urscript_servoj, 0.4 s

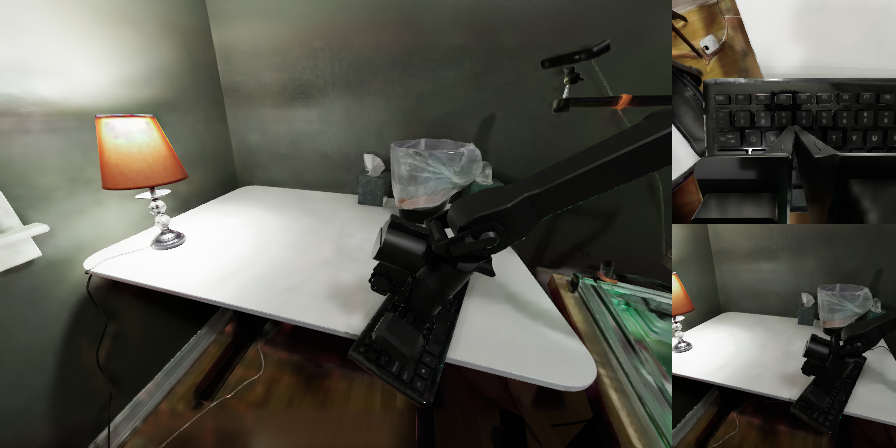R joints 17 114 78 -36 8 23, 418 105 30, 32 -5 -95, -12 -99 1, 0. Camera 373 419 385, 43 -79 -44, -88 -48 0
servoj([0.3011, 1.9977, 1.3547, -0.6286, 0.1416, 0.4032])
rq_move(255)

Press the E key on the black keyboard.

servoj([0.3255, 1.9731, 1.3698, -0.6747, 0.1514, 0.4208])
